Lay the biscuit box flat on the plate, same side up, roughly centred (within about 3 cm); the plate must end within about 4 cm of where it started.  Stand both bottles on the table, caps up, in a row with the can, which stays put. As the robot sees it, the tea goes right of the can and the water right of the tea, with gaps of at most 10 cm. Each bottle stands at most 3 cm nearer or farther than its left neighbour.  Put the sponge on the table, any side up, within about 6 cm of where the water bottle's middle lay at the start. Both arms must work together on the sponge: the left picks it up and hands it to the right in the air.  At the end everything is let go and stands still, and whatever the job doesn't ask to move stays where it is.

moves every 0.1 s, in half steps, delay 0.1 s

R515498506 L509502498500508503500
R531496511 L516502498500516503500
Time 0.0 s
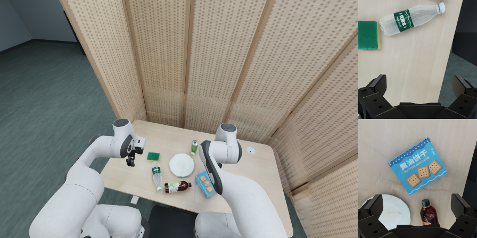C546 R561705353501600497494497400085e553619237 L437706359500600498495498400085e429620242

R579492529 L539506492499540508500
R622488544 L560510488496562514500
R654488559500498500500 L574516484494576518500
R666492568 L578522482492582522500
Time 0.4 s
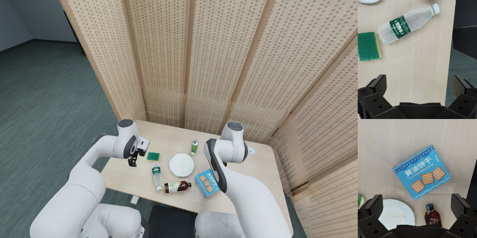C546 R570702356501600500493500400085e554618239 L443706358498600498476497403085e427619243

R670496572494498499500 L575530482487584523500
R666500575492496499500 L570536483485584522500
R666500578492496499500 L569540484482584522500
R668498576493496498500 L570540488479584522500
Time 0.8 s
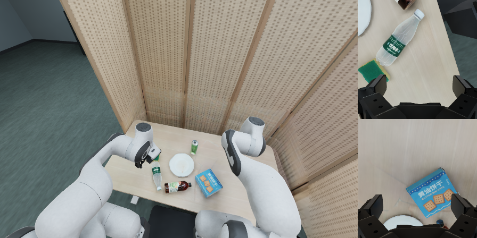C546 R594699364499600502492502400085e556614251 L455709354488599498439491421085e424618246

R669498575493496498500 L571540493479584522500
R671496574493496498500 L573542496476584521500
R668496574494496499500 L576546496475584523500
R665496576494498502500 L577548498473582521500
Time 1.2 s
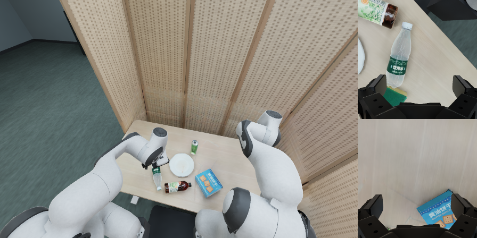C546 R618697373501600502493502400085e561612268 L466714351478598496413479455085e424615254

R631500565494498502500 L579552496471582521500
R599504551492498503500 L579554496468580520500
R554508533492496503500 L579556496468580520500
R525508521494496505500 L579558496466580522500
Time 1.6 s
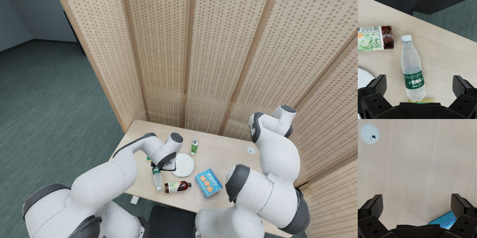C546 R637695381502600502492502400085e566613283 L478721349469595495405469496085e429612266

R506506511497496505500 L579560496463580521500
R501504504497498505500 L579562494461578521500
R500506503497498505500 L577566495459576522500
R501506502497498505500 L577568495456576522500
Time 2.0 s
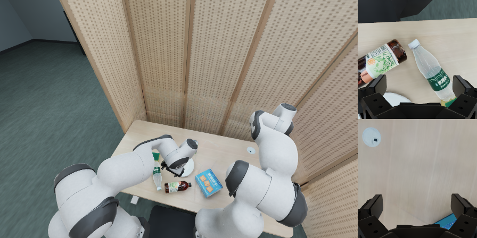C546 R639696383502600501493501400085e567613287 L490729347460591494415465539085e438612280

R502506503 L577572495456574522500
R505506503 L579574494453574522500
R505506503 L580578495452572520500
R504504502 L582580494451572521500
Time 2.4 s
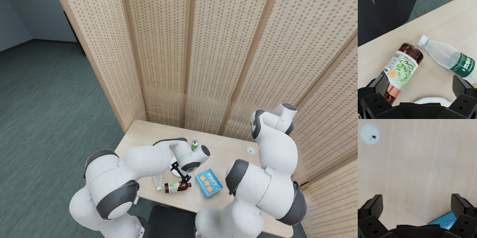C546 R639696383500600500493500400085e568614288 L501739345451587492439472574085e451615294

L582584494449570520500
L582588494448570521500
L567574498458556518500
L552558502466542514500
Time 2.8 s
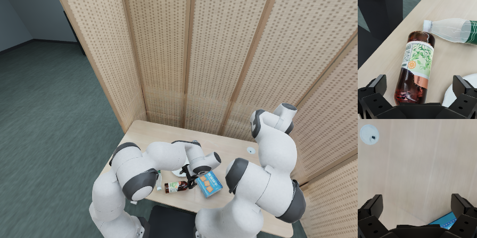C546 R640697383500600499493499400085e568614289 L512750342442581491471490595085e463624307

L531534506480524511500
L515514509489514509500
L505500509495510507500
L499494508498508507500
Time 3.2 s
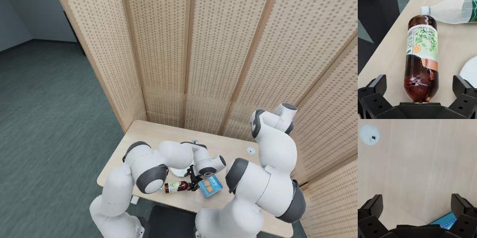C546 R640696383500600499493499400085e568614289 L518757342439578489482500598085e471631314

L498496507499508506500
L497496505499506506500
L498500501499504506500
hold
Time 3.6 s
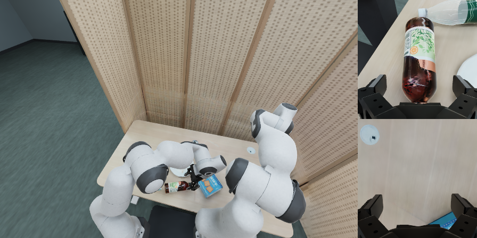C546 R640696383500600499493499400085e568614289 L517756343437577490484500599085e471631314

L501504502
L503506500
L501504502
hold
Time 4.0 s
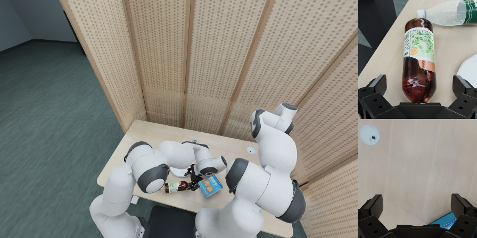C546 R640696383500600499493499400085e568614289 L517756343436576491485500599085e471632315

hold
hold
hold
hold
hold
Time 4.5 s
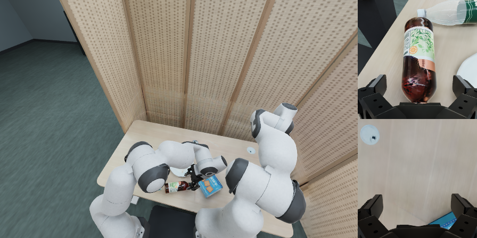C546 R640696383500600499493499400085e568614289 L518756343436576490485500599085e472632315

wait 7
L493504498
L486510498
L468530495
L451550493
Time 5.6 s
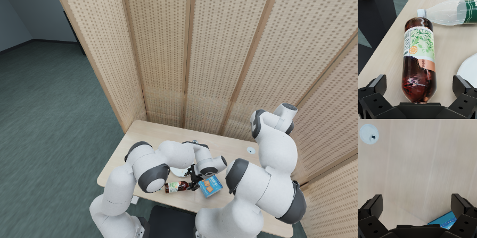C546 R639696383500600499493499400085e568614288 L517756343436576490485500599085e472632315

L441566490
L441572490
L453560492501496494500
L462554494501496494500
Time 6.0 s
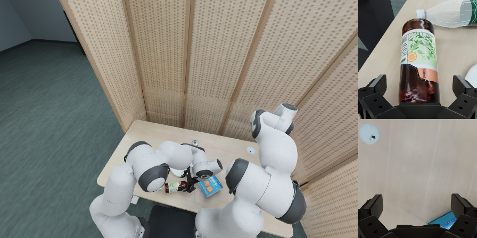C546 R639696383500600499493499400085e568614288 L510763342435575491486500599085e471632316

L469546496501496494500
L473542498
L478540497
L480538498
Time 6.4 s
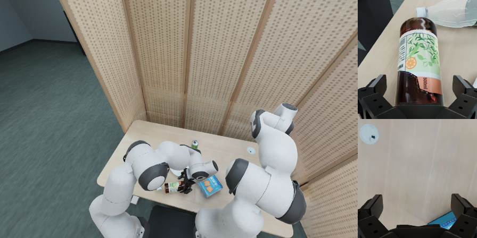C546 R639696383500600499493499400085e568614288 L506768341435575490486500599085e471633316

L482534496
L485534497
L485532497
L485532497
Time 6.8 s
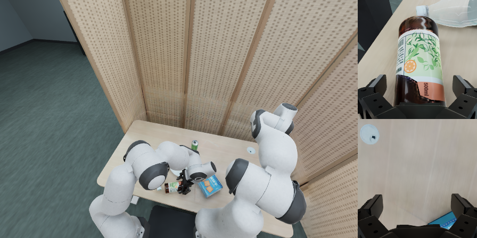C546 R639696383500600500493500400085e568614288 L503771341435575490486500599085e471633317

L488528497
L492524499
L494522499
L496520501
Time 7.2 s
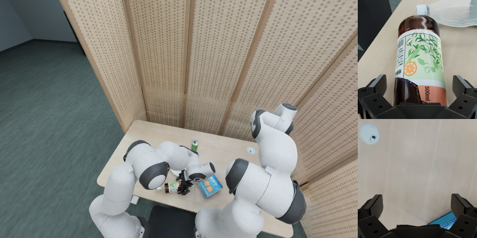C546 R639696383500600500493500400085e568614288 L502772341435575490486500599085e471633317

L496520501
L496520501
L494516499
L496510498
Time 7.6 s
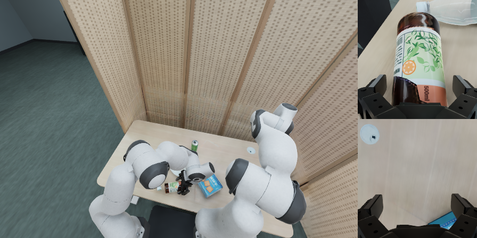C546 R639696383500600500493500400085e568614288 L502774341436576490485500599085e470633318

L499504498
hold
hold
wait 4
L502498499500500500460
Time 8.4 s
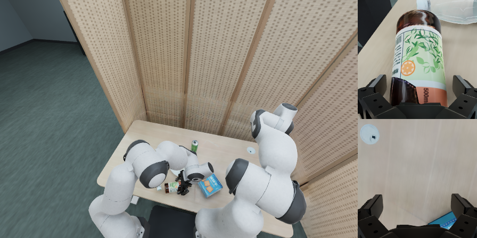C546 R639696383500600500493500400085e568614288 L501775341437577490484500599085e470634319

L502498499500500500460
L502498499500500500460
L500498500500500500460
L500500500500500500460
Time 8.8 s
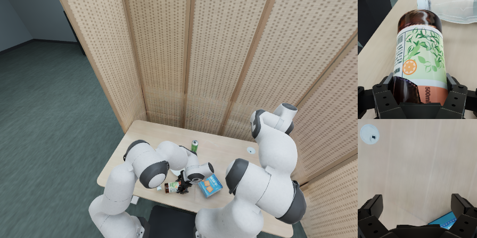C546 R639696383500600500493500400085e568614288 L502774341437577490484500599058e470634318

L498500501500500500460
L498500501500500500460
L498500501500500500460
L497500500
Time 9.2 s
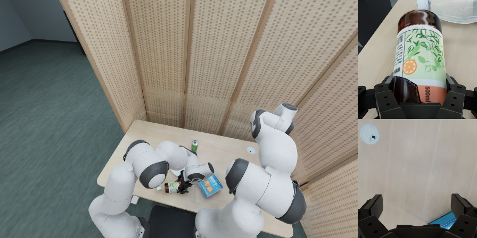C546 R639696383500600500493500400085e568614288 L502774341437577490485500599055e470634318

L498500501
L498500501
hold
L498488501
L498476501
L497440500
L497406500
L499394498
L496394495
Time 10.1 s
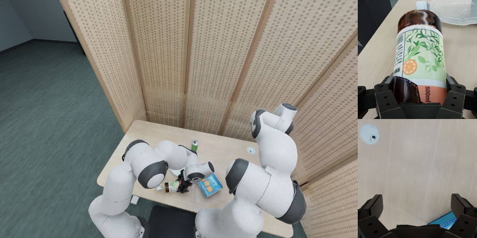C546 R639696383500600500493500400085e568614288 L502771342437577491484499599055e469632317

L494416489
L492442483494498502490
L491462479492498503490
L493470478490498503490
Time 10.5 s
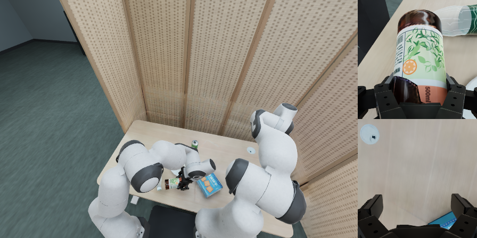C546 R639696383500600500493500400085e568614288 L502763343437578494486496599055e466628313

L495472478490496503490
L498470481491496502490
L500472487494498502490
L502476493
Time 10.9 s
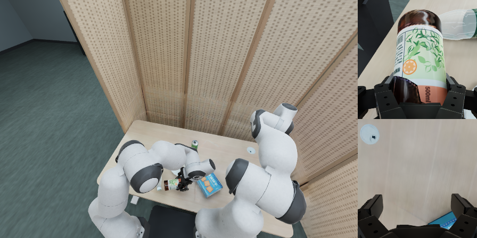C546 R639696383500600500493500400085e568614288 L501762341437577491484499599055e465627313

L503484498
L503494500
hold
L500506500
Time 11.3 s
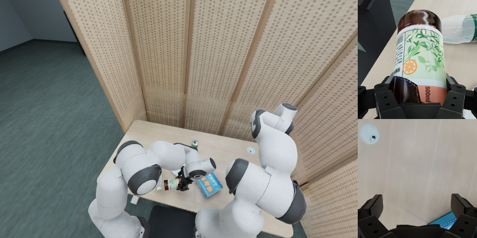C546 R639696383500600500493500400085e568614288 L502759341436577490485500599055e464626311

L500506500
L500506500
L512496503506496501490
L525488506512492499490
L560462518529482498490
L592438529546472497490
L618420542561464493490
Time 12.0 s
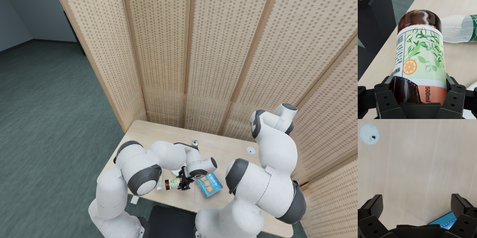C546 R639696383500600500493500400085e568614288 L505757342438578492479494598055e465626310

L629412551568460492490
L625416564573458489490
L617424581577458488490
L608440595578456486490
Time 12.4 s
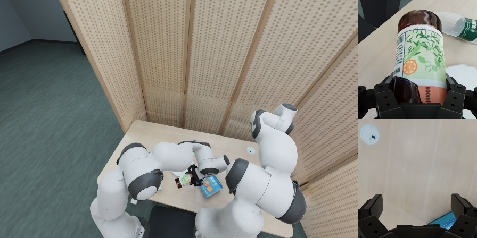C546 R639696383500600500493500400085e568614288 L523745346443582503458468585055e467626307

L605454603577454485490
L601472609578454482490
L599484613575452479490
L596494618575452476490
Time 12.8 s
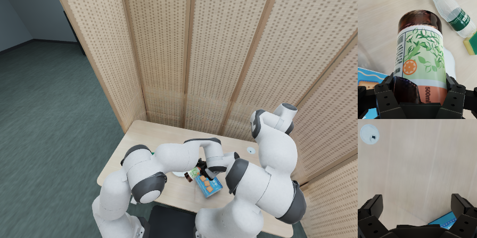C546 R639696383500600500493500400085e568614288 L537736358448583520436447556055e472628306

L594498622574454472490
L592504629575456469490
L591510632574458464490
L587518635573458460490
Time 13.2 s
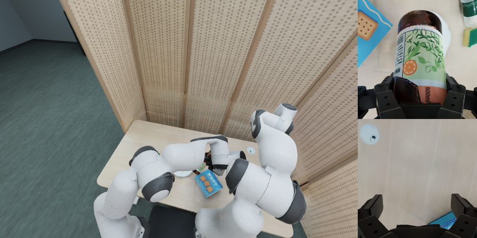C546 R639696383500600500493500400085e568614288 L548734372451580534419444517055e478634309

L583524641572460459490
L573536644569462458490
L563546647568464457490
L551558646563470458490
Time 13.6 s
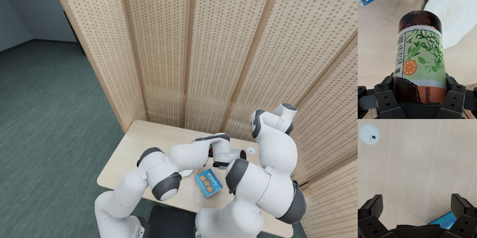C546 R639696383500600500493500400085e568614288 L556738390457576548410461480055e484641312

L543564645560472460490
L538568628553478463490
L537568614548484467490
L537558583535492477490
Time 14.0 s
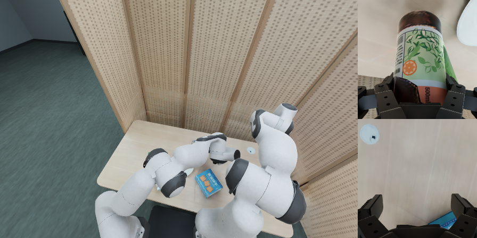C546 R639696383500600500493500400085e568614288 L558748408461571559411486457055e489651317

L536550555527500486490
L534538534519504492490
L534532524516508495490
L532520521516508498490
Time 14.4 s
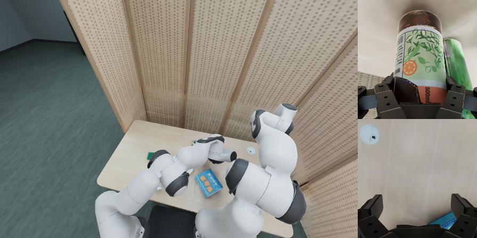C546 R639696383500600500493500400085e568614288 L559757414462569562413496451055e492658320

L530514522516508498490
L527510522515508496490
L525510521513508497490
L523510520513508497490
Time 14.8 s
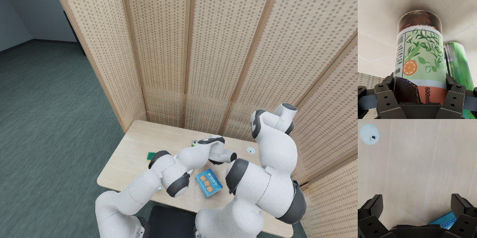C546 R639696383500600500493500400085e568614288 L559759414462568563413496451055e493660319

L523510520513508497490
L523508520513508497490
L523508520512508499490
L521510517509508498490
L517510512506506498490
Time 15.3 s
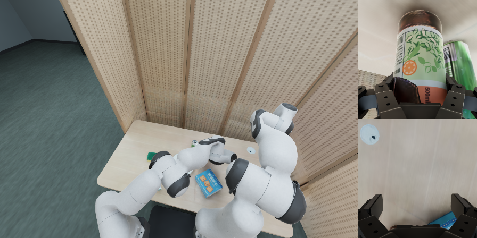C546 R639696383500600500493500400085e568614288 L561759416463566565412498452055e494661319

L512510508
L505508503
L501508502
L501508502
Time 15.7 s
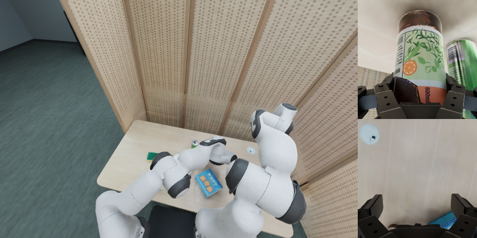C546 R639696383500600500493500400085e568614288 L562759417464564568411500454055e495662319

L500508500
L499508498
L499506498
L500504500
L500502500
L500502500499500498530
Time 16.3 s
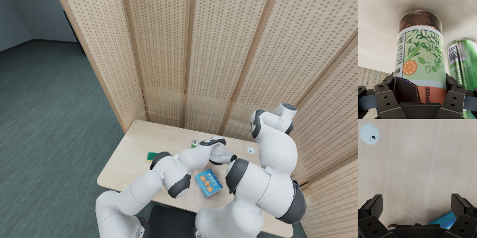C546 R639696383500600500493500400085e568614288 L562759417465564568411500454055e495662319

L500502500499500498530
L500502500499500498530
L496502498498500501522
L492498499500498503510
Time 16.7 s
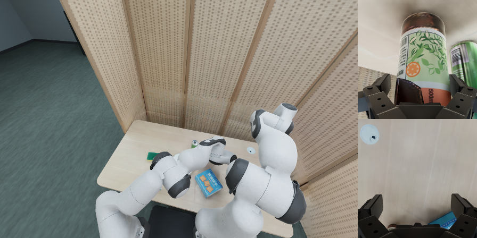C546 R639696383500600500493500400085e568614288 L564760417466565568411501455080e495663319

L492496499
L492494499
L492494499
L493494498
L495494497
L495494497
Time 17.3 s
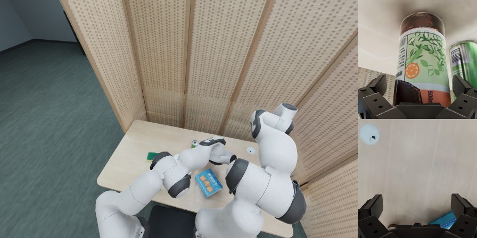C546 R639696383500600500493500400085e568614288 L563760418466565568411501454085e495663319

L496496495
L501490489
L506482482
L517462464
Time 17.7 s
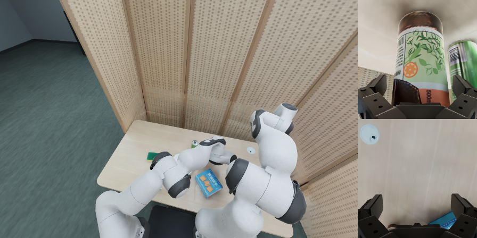C546 R639696383500600500493500400085e568614288 L563759417465564568411500454085e495662319

L526444446
R491510492500504503460 L530432428496502498500
R482520484499510506460 L531428414493502498500
R452546459498522514460 L506454401471502490500
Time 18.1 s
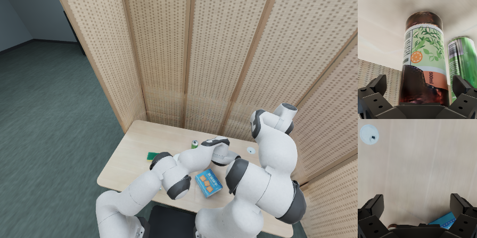C546 R639697383500600499492499400075e568614288 L567752412466564569411502454085e494659317

R426570436496534521460 L478484392450500478500
R404584420497542528460 L452514395432500472500
R391588413499546531469 L439530403424502466500
R385586410499548531483 L432536411422502462500
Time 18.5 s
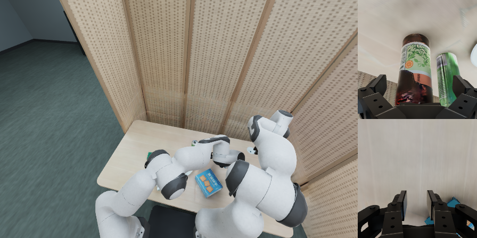C546 R632708375492599494476492403020e567613286 L568748398472579554411500454085e488649316

R385582410498550530500 L434540410422502460500
R387580408495550529500 L440538405424502458500
R391580410495550529500 L445536401427500459500
R392580412492550529500 L449534400428500457500
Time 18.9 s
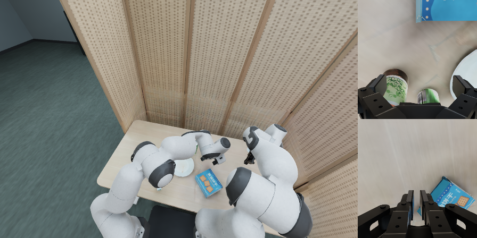C546 R616722362478597492455482413010e566612279 L560754388488598518411498454085e475640322

R393582414491550530500 L450532402429500459500
R393582414490550529500 L461526421444498465500
R395582415487550528500 L470518442459498471500
R396580417485548527500 L486510463477496480500
